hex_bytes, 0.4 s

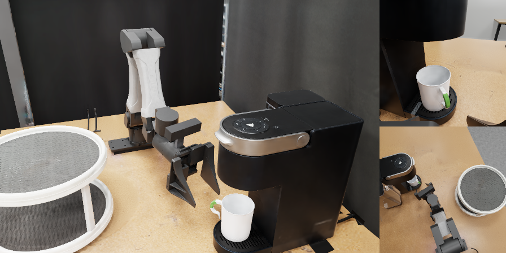R 43 517 650, 61 17 -77, -78 0 -62, 74. Camera 603, 1 45 89, 100 -1 0

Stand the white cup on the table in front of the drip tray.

75D7F47F58047D2819000
